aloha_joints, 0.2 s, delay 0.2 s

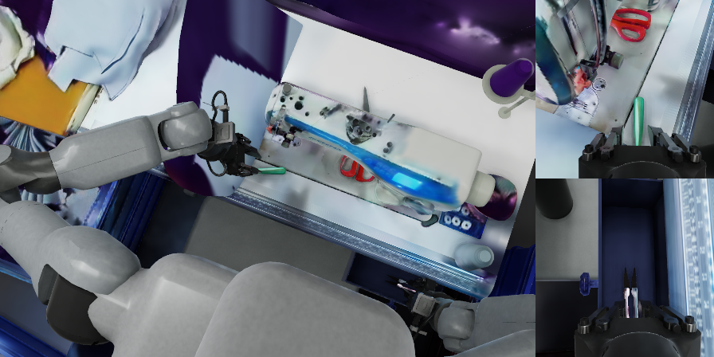R joints 17 38 -141 102 37 -4 21, 197 -328 -91, 16 20 -97, 99 1 16, 20. L joints 43 -33 24 -108 -22 41 30, 326 121 50, 13 -48 -87, -92 -39 8, 36. Camera 110 12 1340, 15 6 -99, 37 -93 0
[0.748, -0.585, 0.420, -1.880, -0.391, 0.722, 0.530, 0.40, 0.298, 0.655, -2.463, 1.774, 0.641, -0.067, 0.359, 0.22]

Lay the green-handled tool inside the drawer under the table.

[0.781, -0.650, 0.469, -1.870, -0.301, 0.709, 0.427, 0.40, 0.552, 0.583, -2.566, 2.016, 0.742, -0.256, 0.310, 0.03]
